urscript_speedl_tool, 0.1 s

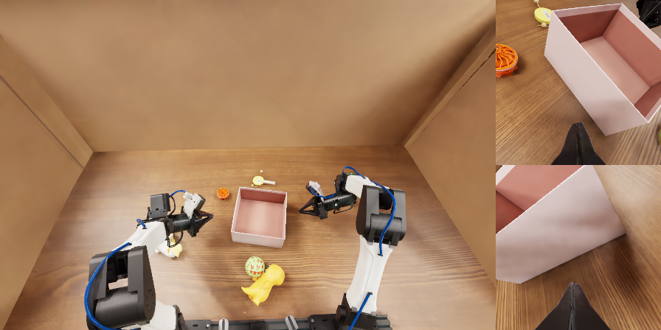R 214 817 424, -86 51 -4, 28 54 79, 0. L -136 762 372, 75 49 43, 62 -33 -71, 0. Camera 873, 0 78 63, 100 0 0

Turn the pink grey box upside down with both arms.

speedl(in_tool([-0.075, -0.122, 0.074, 0.17, 0.16, 0.26]), a=5) # right
rq_move(255) # right
speedl(in_tool([-0.003, -0.040, 0.055, -0.43, -0.06, 0.08]), a=5) # left
rq_move(255) # left
